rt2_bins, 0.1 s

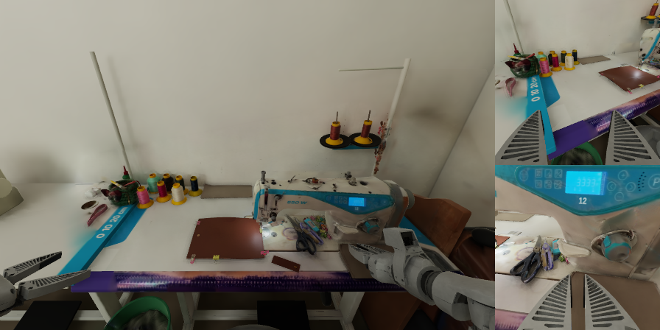R 322 -323 60, 83 10 -55, 12 -99 0, 21. L 230 489 109, 80 -37 -47, -42 -91 0, 119. Base. Camera -123 24 582, 89 0 -45, -1 -100 0

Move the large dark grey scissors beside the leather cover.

0 128 130 128 128 129 128 208 128 128 128 128 128 128 2 128 128 128
